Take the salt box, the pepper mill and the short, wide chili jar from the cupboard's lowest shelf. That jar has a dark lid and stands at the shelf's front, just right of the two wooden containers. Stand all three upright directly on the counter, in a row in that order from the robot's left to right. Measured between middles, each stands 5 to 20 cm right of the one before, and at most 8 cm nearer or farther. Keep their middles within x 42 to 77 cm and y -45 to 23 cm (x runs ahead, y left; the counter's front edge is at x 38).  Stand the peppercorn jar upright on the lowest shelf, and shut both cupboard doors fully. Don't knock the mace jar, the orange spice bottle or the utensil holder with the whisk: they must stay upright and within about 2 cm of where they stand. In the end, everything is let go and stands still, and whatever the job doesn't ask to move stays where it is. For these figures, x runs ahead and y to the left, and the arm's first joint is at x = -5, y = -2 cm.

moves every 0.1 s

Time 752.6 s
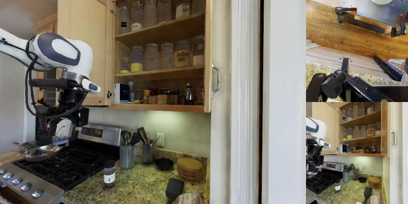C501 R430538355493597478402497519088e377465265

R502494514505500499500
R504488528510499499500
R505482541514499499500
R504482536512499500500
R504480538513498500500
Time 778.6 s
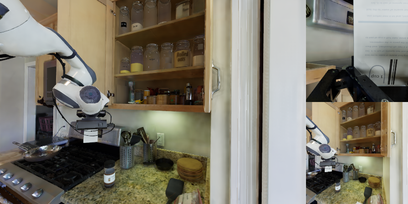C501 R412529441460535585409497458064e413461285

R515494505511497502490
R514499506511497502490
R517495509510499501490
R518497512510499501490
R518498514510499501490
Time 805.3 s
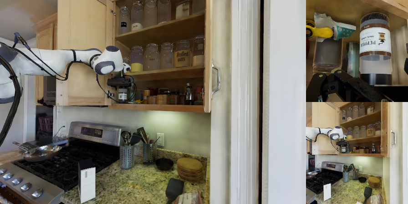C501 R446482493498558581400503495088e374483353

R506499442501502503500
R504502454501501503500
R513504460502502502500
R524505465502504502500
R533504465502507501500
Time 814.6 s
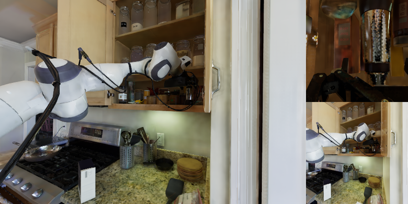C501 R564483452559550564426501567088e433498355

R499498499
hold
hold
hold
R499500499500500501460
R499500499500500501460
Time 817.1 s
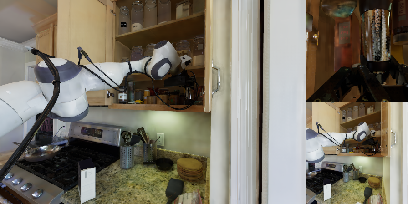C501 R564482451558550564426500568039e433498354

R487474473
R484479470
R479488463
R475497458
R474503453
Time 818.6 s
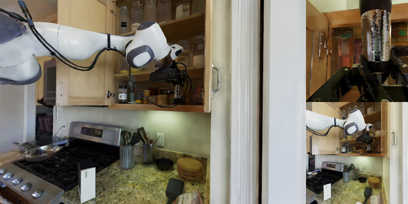C501 R541482424550553569419500559039e400471341

R469527500502489498490e489479463
R466531502502488498490
R472525501503490498490
R472526501503490498490
R471528502503489498490
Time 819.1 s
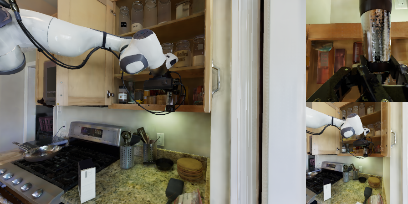C501 R529492427539553575411500546039e396465332

R468531504503488499490
R475525503503490499490
R474526503503490499490
R473527504504489498490
R469531506504488498490
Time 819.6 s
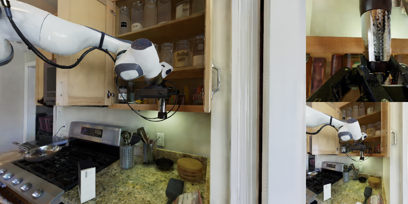C501 R518502430528553580405500533039e395463326

R475526504503491499490
R474527504503490500490
R472528505503489499490
R469531506503487499490
R476525504503490499490
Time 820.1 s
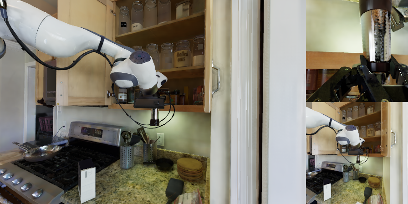C501 R507513433516552584402500519039e395462323

R475526504503490500490
R473527504503489500490
R469531505503488500490
R476525503503491499490
R476527502503491499490
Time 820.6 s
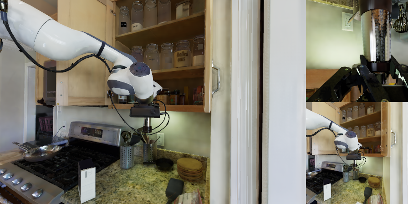C501 R497523435504552585400500505039e396461321

R474529502503490499490
R471534502503489500490
R477528501503491500490
R476529500503491500490
R475531499503490500490
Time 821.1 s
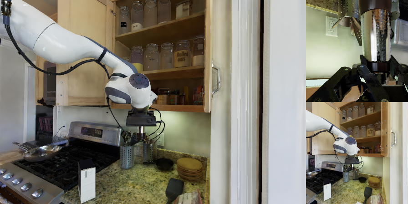C501 R487533436494552585400500492039e399460318

R471536498503489500490
R477530498503491500490
R479532495503492500490
R479534494503492500490
R474540493502491500490
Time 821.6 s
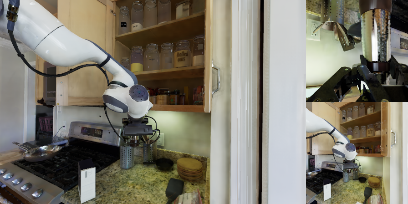C501 R477543436483551584402500480039e408460311

R478536495502493500490
R477539494501493500490
R476542493501492500490
R474547491500491499490
R479541493500493499490
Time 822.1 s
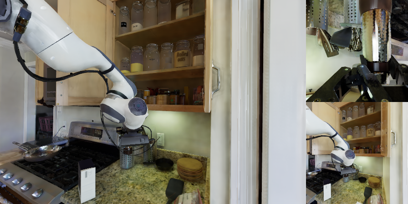C501 R468553434473550582405499469039e417462305

R478542492500493499490e538513485
R477544492500493499490
R473549491500492499490
R478543493500494500490
R477545493500493500490
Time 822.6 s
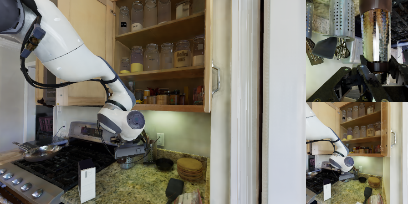C501 R459565432465549580408500460039e427465302

R476547493499493499490
R474552492499492499490
R478545493499493499490e536521497
R479548493499494499490e540525498
R480551494500494499490
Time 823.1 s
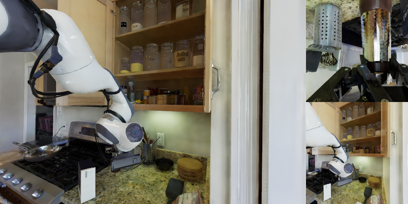C501 R452576429458549576413500451039e436470301

R479557494500494499490
R482550495499495500490
R485553496499497500490
R489555497
R492557498499498498490
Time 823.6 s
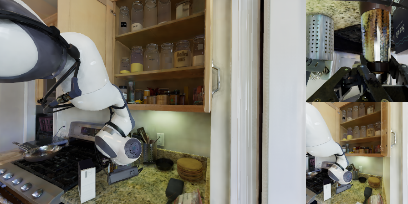C501 R447590428454549574415499448039e447478301

R493552499
R495547500e533537506
R497541502e529534505
R497537502
R497534502
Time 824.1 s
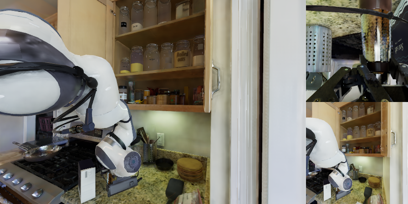C501 R447601428453548574415500447039e455487302

R497531501
R496528500
R496527500498499498490
R496526499498499498490
R496527499497499498490
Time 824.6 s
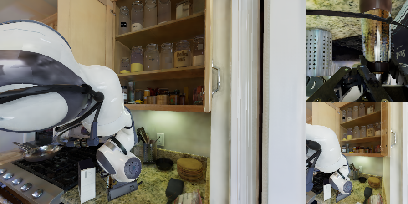C501 R447604428453547575415499447039e459491302

R496527499497499497490
R495525499497499497490e510516505
R495522499498499497490e509514505
R495519498498499498490
R495517498
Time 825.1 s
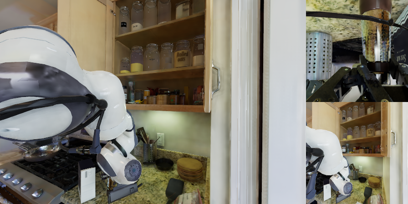C501 R447607428453548574415499447039e460494302

R495516498498499498490
R495516497498499498490
R495515498498499498490
R495511498
R497506499
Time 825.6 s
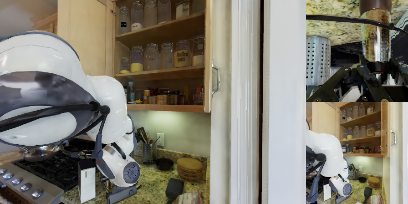C501 R446611428453549573416500446039e461496303

R500502499
R501502498
R501502498
R501502498499500499540
R501501498499500499540
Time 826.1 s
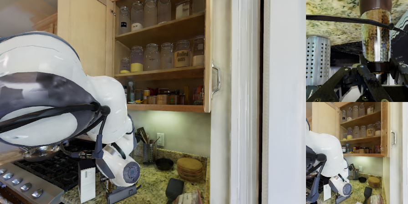C501 R446611428453550573416500446043e461496304

R501501498499500499540
R500499499500500500540
R507487487500500500533
R516476474500500500524
R525459469500503501516
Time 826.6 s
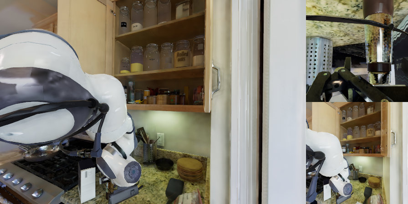C501 R449610426455550574415502447085e460494302

R529443467499506502507e462451463
R528431479498511502500e455447468
R525426491496514502500
R521425501496516502500
R519428507495517502500
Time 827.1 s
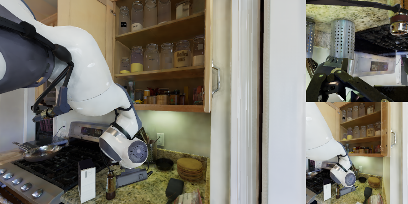C501 R464584424467549581408503461088e448480292

R520431508494519502500
R524434508494520502500e443459504
R528434509494521501500e444464507
R530434510495522502500
R532434511495524502500
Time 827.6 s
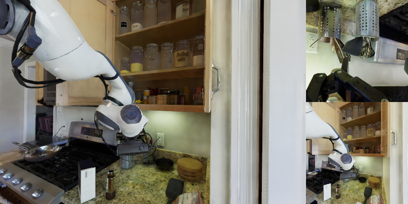C501 R475556430487551585401502484088e431467292

R532436512496525503500
R532438512496526503500
R532440512496527503500
R532443511495528503500
R532447510495528503500
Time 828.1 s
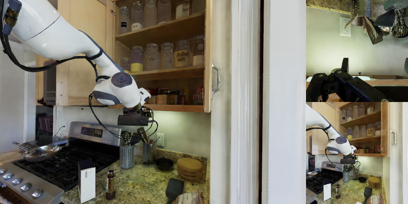C501 R488528435514552584401502515088e416461296

R531453510495529503500
R529462509495528504500
R522480507496522504500
R521487506496520504500
R519497503496517504500
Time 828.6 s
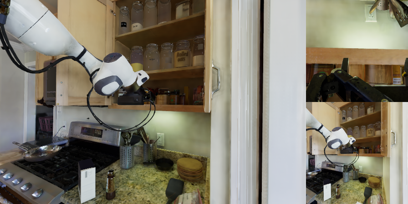C501 R496507439536552577409502541088e406459302

R521493504496518505500
R519497504497516505500
R521492506497518505500
R520499505496516506500
R525492506495520506500
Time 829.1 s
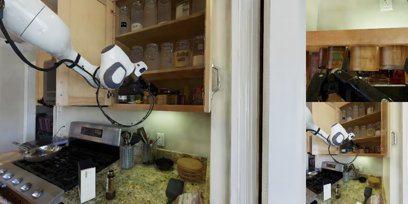C501 R501495440549551571417502556088e403458305

R533485509495524507500
R541476512495529507500
R552477519495530506500
R560482527496529505500
R553497527496522504500
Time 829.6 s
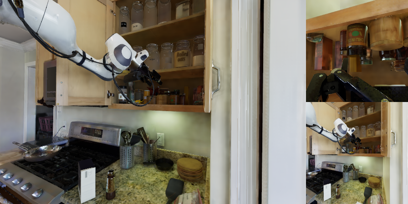C501 R513478444564554555435499576088e405460314

R543511524496516503500
R533521518496512503500
R527524511496510504500
R523524507496508505500
R521523505496507505500
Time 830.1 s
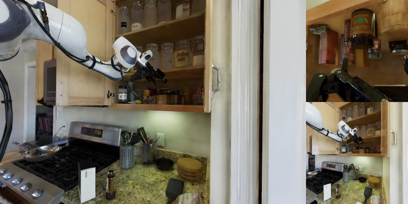C501 R521476450570553549442501582088e408464325

R519524504496507506500
R515526503496506506500
R513527502497505506500
R511528501497505506500
R510529500497505506500
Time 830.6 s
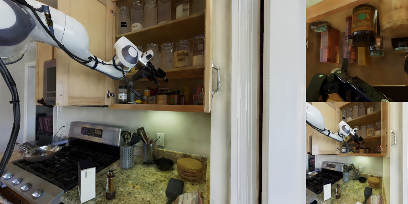C501 R522475450571552548444501583088e409465328

R510529500497504506500
R509529500497504506500
R508525501497504505500
R506516501498503503500
R502507502
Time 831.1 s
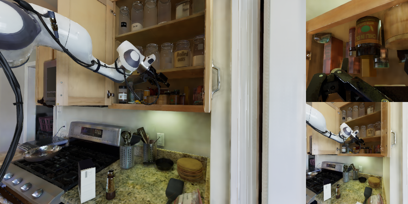C501 R525482450570557543447501585088e410466330

hold
R498497499
R498497498
R498499498
R498500498
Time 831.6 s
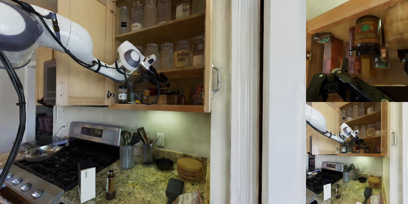C501 R525482451570557543447500585088e410467331

R498501498
R498501498
R498501498
R498501498
R498501498
R498501498
R498502498
R498502498
R499502499
hold
